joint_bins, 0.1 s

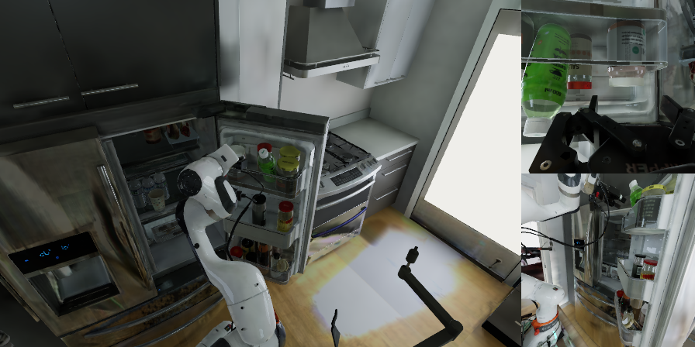R joints 22 -45 -20 -97 -57 114 33, 366 -266 751, 72 -61 -33, 65 76 1, 88. Camera -456 38 1295, 72 -38 -58, -46 -89 0

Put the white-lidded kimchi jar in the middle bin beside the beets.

127 127 128 126 127 128 129 255
